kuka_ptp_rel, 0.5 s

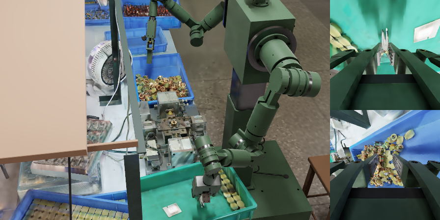R joints 127 -73 92 96 48 -119 -147, 405 -426 143, 15 46 -88, -20 -85 -48, 37. L joints -104 -89 65 -110 -23 133 -76, 312 463 57, -3 -42 -91, 100 -8 0, 17. Camera 616 1510 1346, -12 -77 -62, -99 15 0

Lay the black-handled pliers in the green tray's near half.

R: PTP_REL {A1 -3.87, A2 3.56, A3 -1.81, A4 -10.15, A5 0.11, A6 11.31, A7 -8.91}
R: GRIP(37.8)
L: PTP_REL {A1 2.45, A2 -0.04, A3 0.09, A4 2.22, A5 0.14, A6 -4.44, A7 1.98}
L: GRIP(2.2)
